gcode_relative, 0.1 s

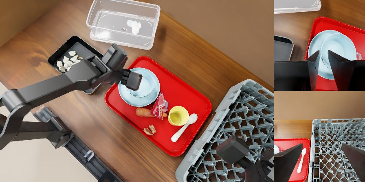R 351 -241 294, 76 3 -64, 3 -100 -1, 86. L 343 213 103, 53 -7 -85, 24 -95 22, 18. Camera 154 0 762, 24 19 -95, 65 -76 1

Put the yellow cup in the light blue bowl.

T2 G91 G1 X0.0 Y0.0 Z0.0 A0.0 B0.0 C0.0 S19.4
